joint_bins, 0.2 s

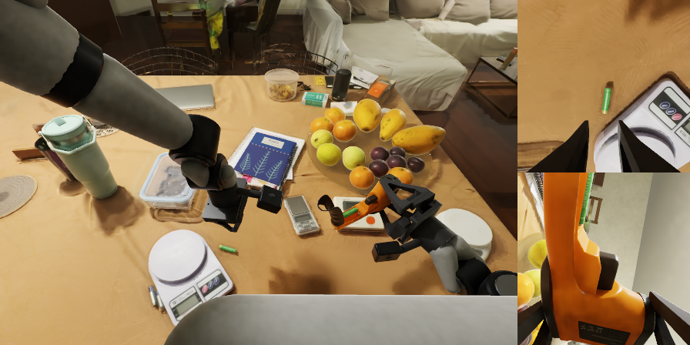R joints 49 42 30 -143 -66 -27 8, 408 -200 177, 87 50 1, -12 19 97, 72. L joints -101 31 -122 -102 47 19 -27, 372 115 119, -2 -12 -99, -99 16 0, 23. Torso joints 607. Base. Camera 63 59 591, 70 1 -71, 1 -100 0

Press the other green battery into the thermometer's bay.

128 127 128 128 128 127 128 90 141 121 122 138 113 121 132 67 128 128 128 128
